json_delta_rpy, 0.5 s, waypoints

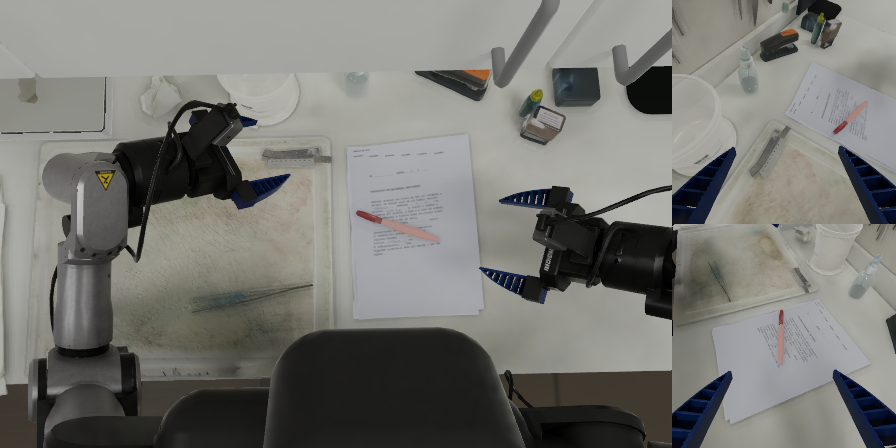R 279 -240 157, 27 74 -62, 94 -33 2, 102. L 419 106 151, 31 -75 -58, -86 -48 17, 102. Camera 129 4 1120, 18 0 -98, -2 -100 0

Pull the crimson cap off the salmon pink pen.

{"left": {"position": {"x": -59.2, "y": -163.9, "z": -47.0}, "rotation": {"roll": 16.2, "pitch": 3.2, "yaw": -32.4}}}
